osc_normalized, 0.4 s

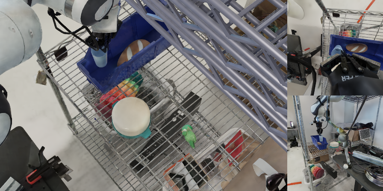R 664 315 165, -10 0 -99, 98 18 -10, 4. Camera 357 -274 1140, 28 35 -89, 79 -61 0

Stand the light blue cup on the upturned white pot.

[-0.003, -0.270, 0.188, 0.000, 0.000, 0.000, 1.00]
